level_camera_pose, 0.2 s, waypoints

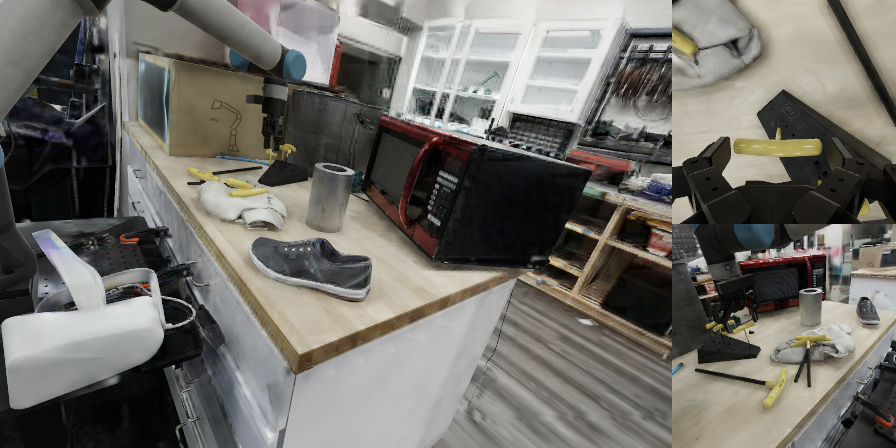R -177 209 1080, 6 99 -9, -47 11 87, 85. Camera 325, 7 37 93, 98 -19 0
R456552520506599491453511587085

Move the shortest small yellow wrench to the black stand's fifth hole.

R456555520505599490453511587085
